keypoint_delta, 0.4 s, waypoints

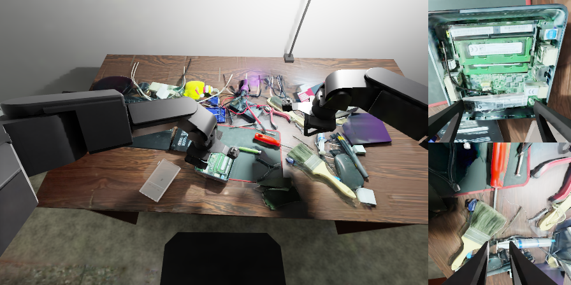R 279 489 319, -1 100 0, 26 1 97, 24. L -37 566 272, 0 100 -1, -41 -1 -91, 85. Base. Camera 603, -1 87 49, 100 1 0

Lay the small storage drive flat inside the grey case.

R500500500498500496501500504 L501498498500498500495501493
